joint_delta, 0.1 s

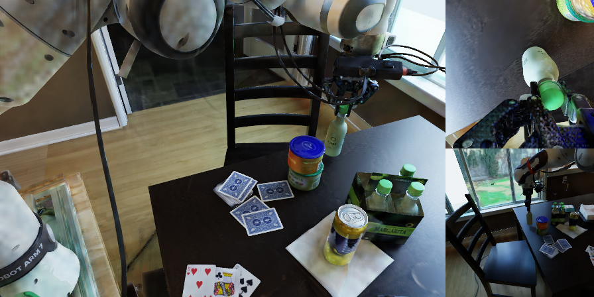R joints -1 57 2 -58 -2 115 -45, 778 7 163, -1 0 -100, -73 68 1, 25. Camera 172 -406 623, 37 66 -66, 85 -52 -4

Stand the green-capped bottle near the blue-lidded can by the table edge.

R505532498534497509505475
